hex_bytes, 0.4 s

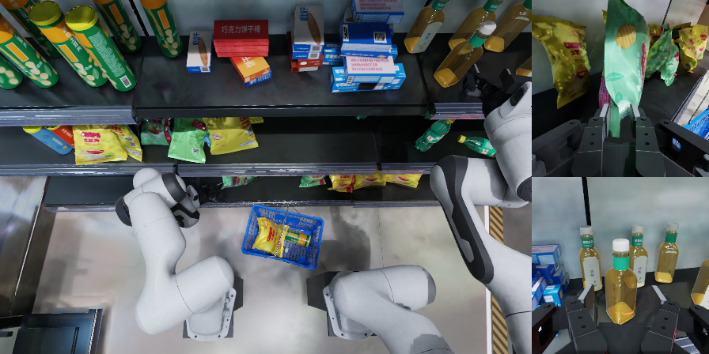R 513 550 471, 17 26 95, 98 0 -18, 62. L -231 1436 505, 76 35 55, 63 -20 -75, 22. Camera 1150, 0 93 36, 100 0 0

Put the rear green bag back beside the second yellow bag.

8008008008008008004617FF8047FE800800800DC5
